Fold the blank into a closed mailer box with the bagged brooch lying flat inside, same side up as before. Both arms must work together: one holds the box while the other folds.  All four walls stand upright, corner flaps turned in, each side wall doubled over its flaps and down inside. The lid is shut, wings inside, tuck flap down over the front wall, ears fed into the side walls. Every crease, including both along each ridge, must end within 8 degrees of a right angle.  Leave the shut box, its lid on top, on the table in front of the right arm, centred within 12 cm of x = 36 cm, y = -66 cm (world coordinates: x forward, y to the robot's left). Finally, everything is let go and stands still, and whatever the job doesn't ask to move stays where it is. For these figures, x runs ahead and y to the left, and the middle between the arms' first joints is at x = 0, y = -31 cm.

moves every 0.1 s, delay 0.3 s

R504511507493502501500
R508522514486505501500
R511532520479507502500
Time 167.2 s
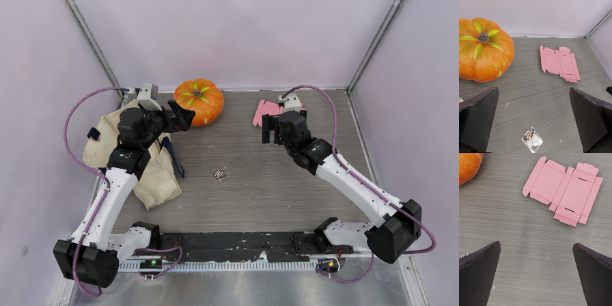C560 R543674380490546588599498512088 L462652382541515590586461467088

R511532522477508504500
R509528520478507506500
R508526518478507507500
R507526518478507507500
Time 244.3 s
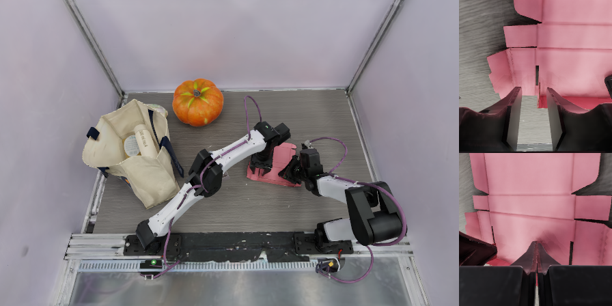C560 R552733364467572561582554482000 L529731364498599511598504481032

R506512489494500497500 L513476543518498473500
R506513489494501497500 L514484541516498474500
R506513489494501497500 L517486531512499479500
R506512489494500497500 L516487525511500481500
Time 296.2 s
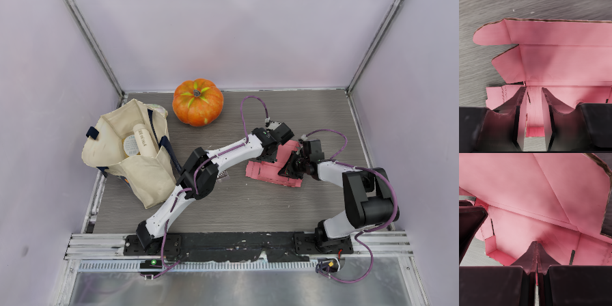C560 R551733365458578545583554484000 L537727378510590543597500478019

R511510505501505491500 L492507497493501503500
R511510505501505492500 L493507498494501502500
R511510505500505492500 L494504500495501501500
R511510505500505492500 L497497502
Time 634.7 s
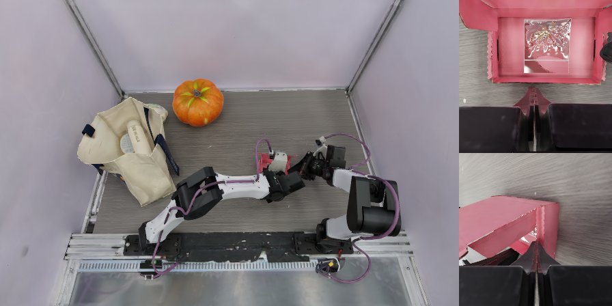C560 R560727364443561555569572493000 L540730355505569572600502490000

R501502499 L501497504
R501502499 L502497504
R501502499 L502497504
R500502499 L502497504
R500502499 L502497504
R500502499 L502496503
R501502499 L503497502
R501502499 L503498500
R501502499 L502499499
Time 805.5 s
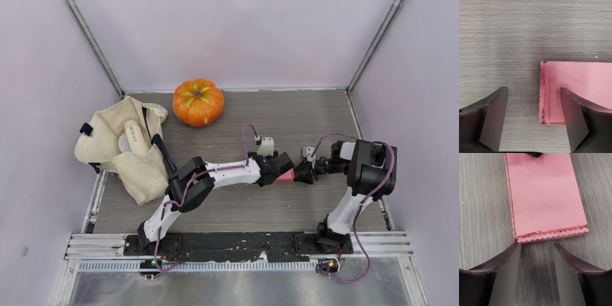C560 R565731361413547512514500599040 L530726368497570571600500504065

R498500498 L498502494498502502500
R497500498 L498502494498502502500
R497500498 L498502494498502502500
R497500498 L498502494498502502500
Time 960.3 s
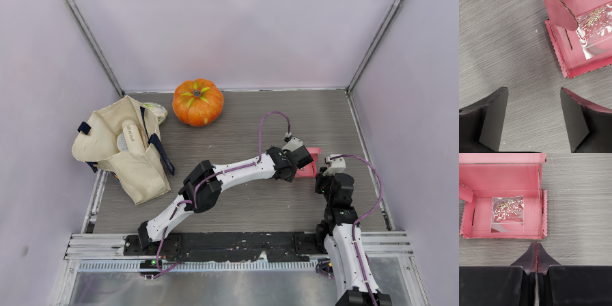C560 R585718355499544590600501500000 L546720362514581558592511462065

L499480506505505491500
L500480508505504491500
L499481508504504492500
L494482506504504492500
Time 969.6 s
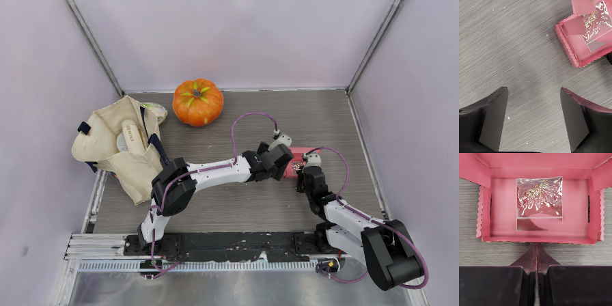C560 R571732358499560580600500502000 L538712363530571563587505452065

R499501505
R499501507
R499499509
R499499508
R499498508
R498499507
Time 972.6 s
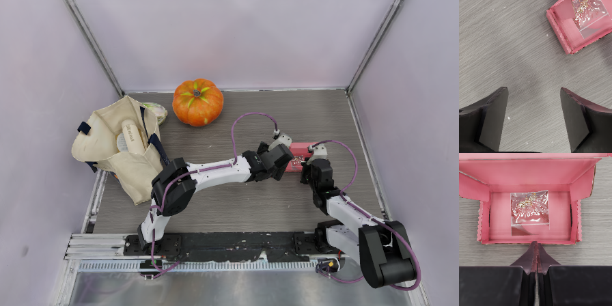C560 R577723365500552585600501499000 L538712363530571563587505452065

R505505491494493500500
R503502494496495501500
R501502495497495501500
R501502496497496501500
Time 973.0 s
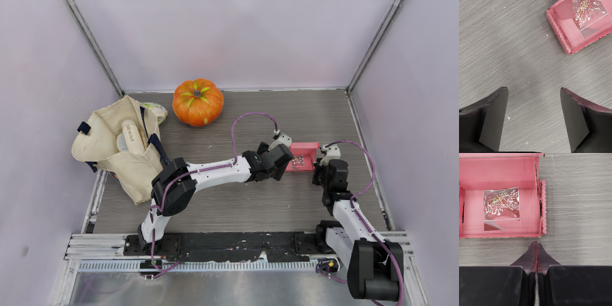C560 R586722363501555583600500499000 L538712363530571563587505452065

R502502497497497501500
R503503498497497501500
R503504498496497501500
R501505497496498501500
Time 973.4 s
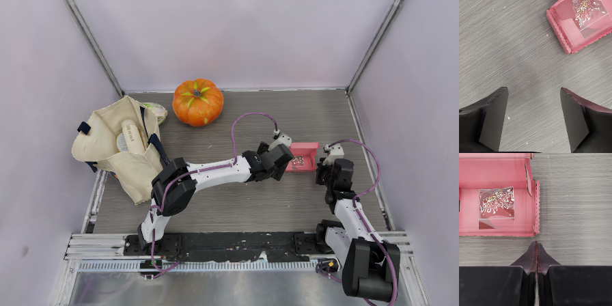C560 R588721363499555584600500501000 L538712363530571563587505452065

R497504497497497501500
R495504496497498501500
R495505495497498501500
R496505495497498501500
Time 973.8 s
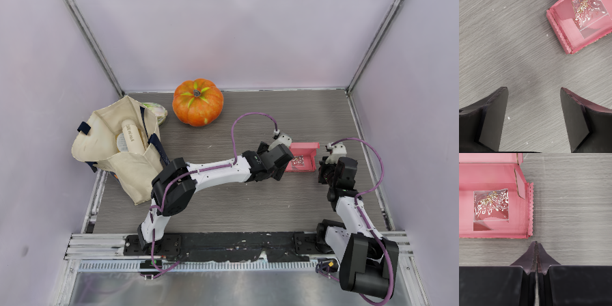C560 R590721364499555583600500502000 L538712363530571563587505452065

R497505495497499501500
R497505496497499501500
R497503497
R499502498
hold
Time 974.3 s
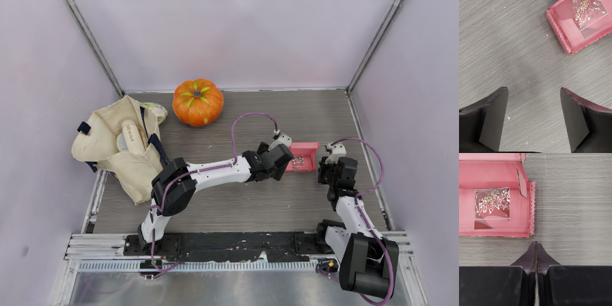C560 R590722363498556582600500503000 L538712363530571563587505452065

hold
hold
hold
L509502502498497501500
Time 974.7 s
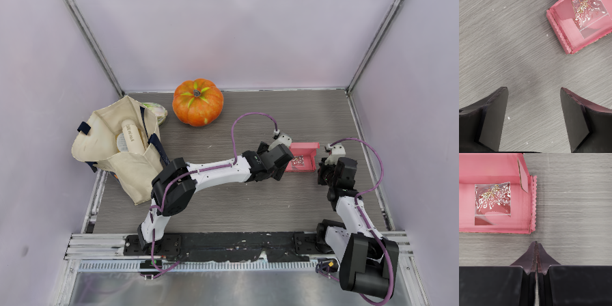C560 R589723362497558581600501503000 L538712363530571563587505452065

L519505504496495501500
L527507506495492503500
L525512503493491505500
L517515501493492506500
L510515501493492507500
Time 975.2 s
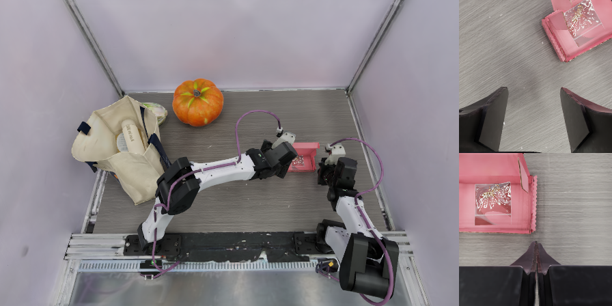C560 R589723362497558581600501503000 L543711365530571563589504454065

L507514500493493507500
L508512501494494506500
L503512504495495506500
L495513505496497507500
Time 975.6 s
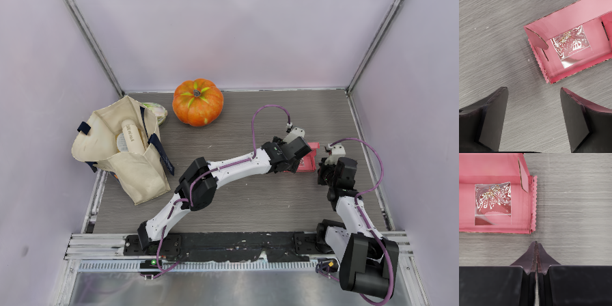C560 R589723362497558581600501503000 L553714370525574562592502461065

L492513507496498507500
L490511507497499506500
L491508509497499505500
L489510507497499505500
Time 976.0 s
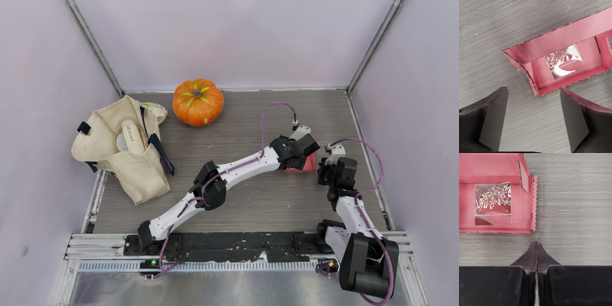C560 R589723362497558581600501503000 L558717372522576561593503464065

L491510506498500504500
L490512501497501505500
L491513500497501505500
L493509502498501503500
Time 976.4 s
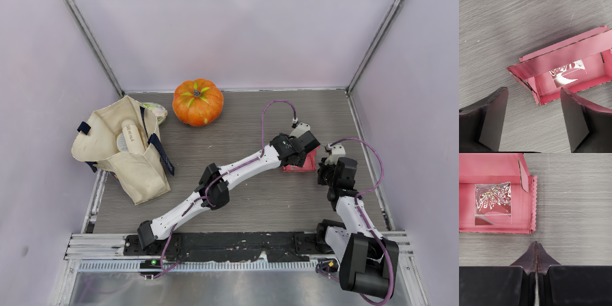C560 R589723362497558581600501503000 L558717376521576562594502466065

L494510502498501503500
L494510501498502503500
L495508500498502502500
L496508499498502502500
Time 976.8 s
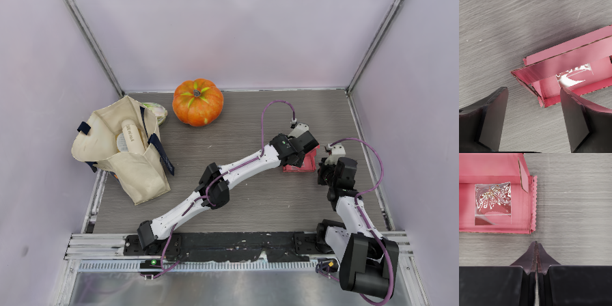C560 R589723362497558581600501503000 L557719377519577561594504466065

L497501499
L500493500
L500493500
L499493499
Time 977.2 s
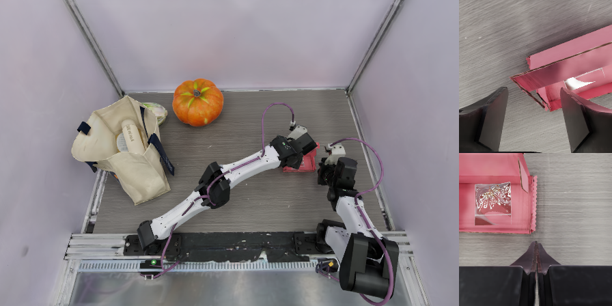C560 R589723362497558581600501503000 L556723377516578560594507466065

L499493499
L499492499
L501489500
L502489501
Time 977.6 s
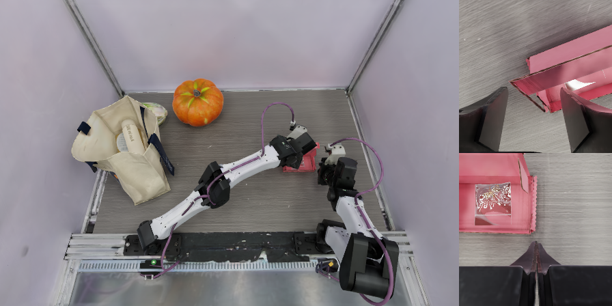C560 R589722362497558581600501503000 L555724377517579559593507465065

L501492501
L501496501
hold
hold
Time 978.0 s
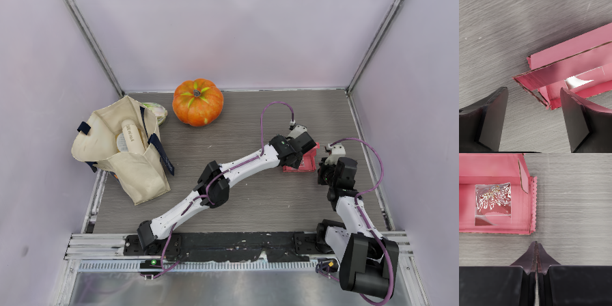C560 R589722362497558582600501503000 L555723377518579559593506464065

hold
hold
L499502500
L498504499
L498505499
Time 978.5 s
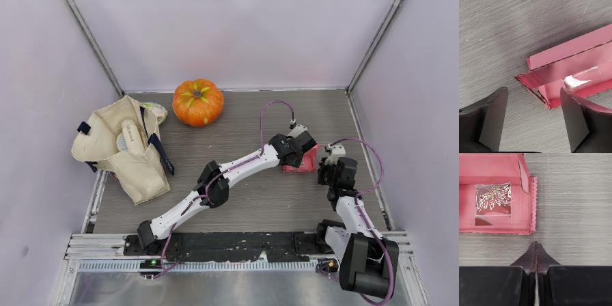C560 R589722362497558582600501503000 L556721377519578560593505464065

L498505499
L497512501499498501500
L495519503
L495522504500497501500
L496520506500497501500
L502509508502497498500
L505505508503497496500
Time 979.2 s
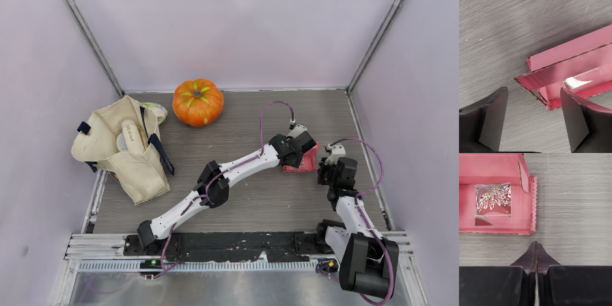C560 R589722362497558582600501503000 L555724377517579559593506464065

L504508507502496496500
L502512505502496497500
L500513504501496499500
L500513504501496499500
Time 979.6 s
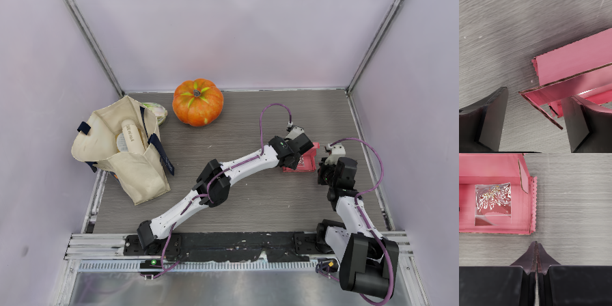C560 R589722362497558582600501503000 L554727378516579559594507465065

L501509504502496498500
L501510504502497498500
L500513503502497499500
L499511503502497500500
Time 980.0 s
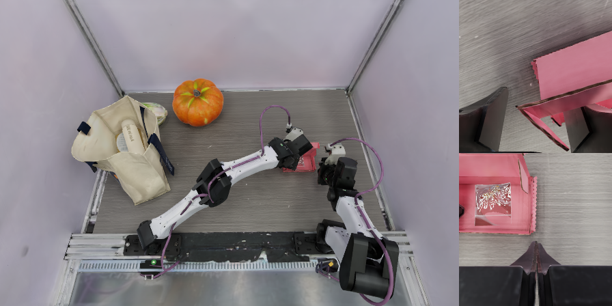C560 R589722362497558582600501503000 L554730378516579559594506467065

L500508504502497499500
L499509503502497499500
L499511503502497500500
L498512502501497500500
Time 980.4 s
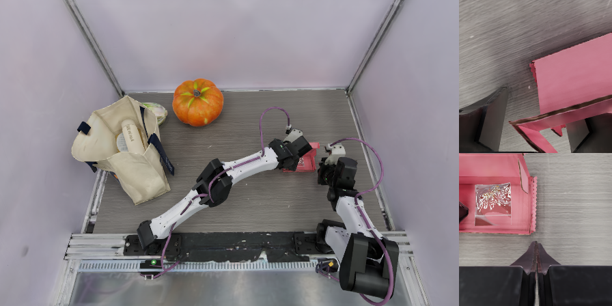C560 R589722362497558582600501503000 L554732378516579559594506467065

L498511502
L498512502
L497511502
L498511502
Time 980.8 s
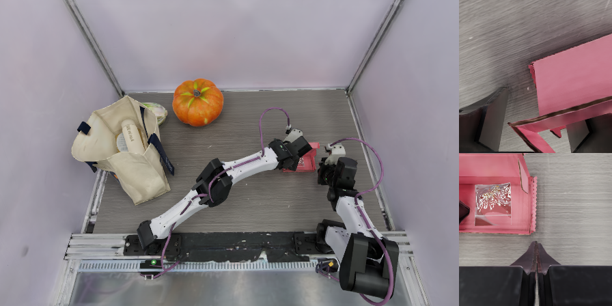C560 R589722362497558582600501503000 L555732379517579559594505467065

L497511502
L497511502
L497511501
L496511500
L495510499500500503500
L495510498499500503500
L495510498499501504500
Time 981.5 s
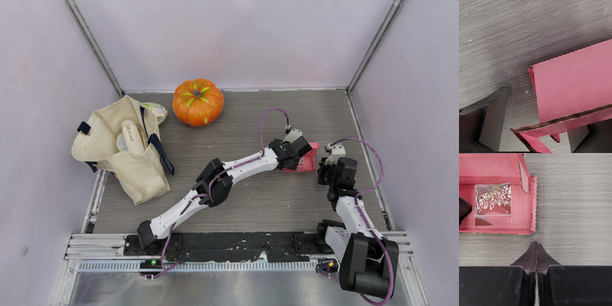C560 R589722362497558582600501503000 L555732380517577561595503470065

L495510497499501504500
L494510497499501504500
R492506500 L495510497499500504500
R485512499 L495510497498500504500
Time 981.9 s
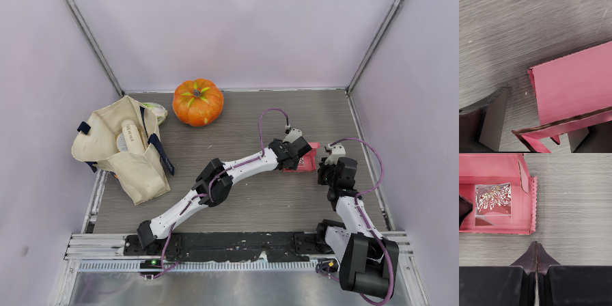C560 R589722362497558582600501503000 L555732380517577562595503470065

R481516499 L495509497498500504500
R484523496 L495509497498501504500
R491526494497504501500 L495509497498501504500
R496523495498505501500 L495510497498501504500
R497518496499505501500 L495509497498500504500
